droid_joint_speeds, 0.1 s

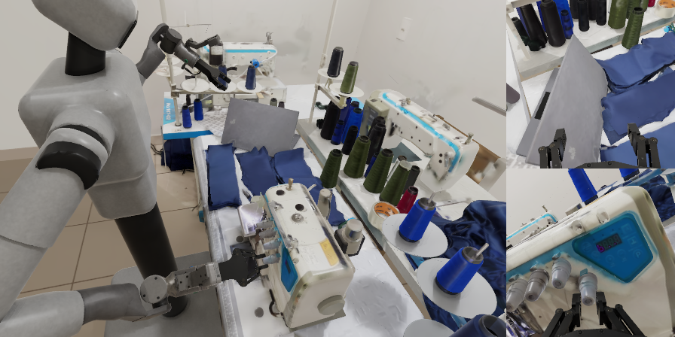R joints -50 40 -13 -111 51 -45 -6, 313 -290 159, 100 2 1, 2 -90 -44, 18. L joints 24 43 -56 -118 -15 60 -71, 361 425 310, 74 -33 -59, -39 -92 4, 72. Camera 194 -655 786, 19 74 -65, 97 -25 0

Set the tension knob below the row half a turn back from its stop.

[-0.05, -0.20, 0.18, -0.02, -0.95, 0.32, -0.45, 0.96, 0.00, 0.00, 0.00, 0.00, 0.00, 0.00, 0.00, 0.00]
